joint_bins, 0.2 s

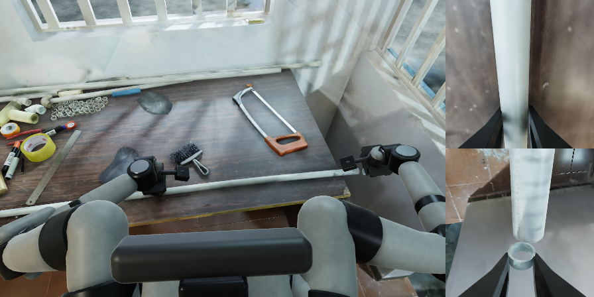R joints -4 70 -1 -92 -31 -7 -64, 443 -523 19, 20 -14 -97, 98 3 20, 20. L joints -22 54 -45 -125 -38 55 -80, 404 185 16, 1 0 -100, -100 -9 -1, 22. Camera -94 -7 839, 63 -3 -78, -5 -100 -1

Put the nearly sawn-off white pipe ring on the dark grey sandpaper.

126 127 128 133 127 124 128 0 122 129 122 131 136 129 134 40
